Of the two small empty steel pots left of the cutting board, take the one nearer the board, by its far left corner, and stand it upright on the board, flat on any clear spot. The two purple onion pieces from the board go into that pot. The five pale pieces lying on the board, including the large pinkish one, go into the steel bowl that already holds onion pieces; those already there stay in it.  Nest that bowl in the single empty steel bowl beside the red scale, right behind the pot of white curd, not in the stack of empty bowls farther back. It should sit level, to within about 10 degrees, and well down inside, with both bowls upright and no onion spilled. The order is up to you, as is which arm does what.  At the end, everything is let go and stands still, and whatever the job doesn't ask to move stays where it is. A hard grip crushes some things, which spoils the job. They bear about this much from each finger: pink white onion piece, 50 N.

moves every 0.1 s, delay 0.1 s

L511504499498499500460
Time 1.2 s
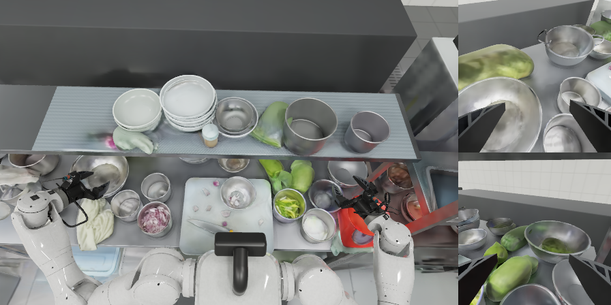C560 R613748361466525590593497536089e613734227 L380752364539560570587500452090e396739256

L522508498497498501460
L542515495494498502467
L557520493491497502486e510505478
L566522492490497503500e509504480
L567525490489498503500
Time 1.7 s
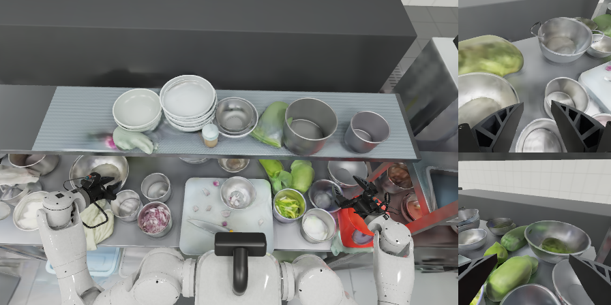C560 R613748361466525590593497536089e613734227 L398757363533567566590497458044e398741250

L567523491491498502500
L566526489489498503500
L570530485486498504500e474437506
L578533482483499504500e474448527
L584534479481501505500e473454551
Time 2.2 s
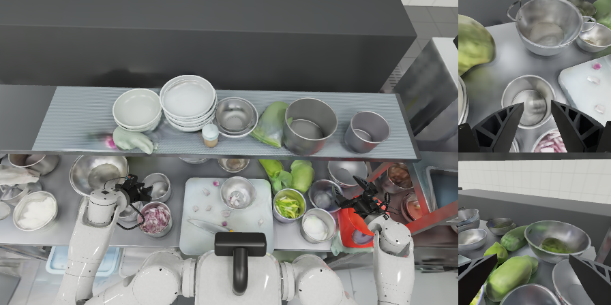C560 R613748361466525590593497536089e613734227 L423765362528575560593495463044e395728244

L588534476479503506500e474452576
L590532471477506508500e481447598
L589531466476508510500e494442616
L587529461477510511500e513444624
L576523462482511513500e534446618
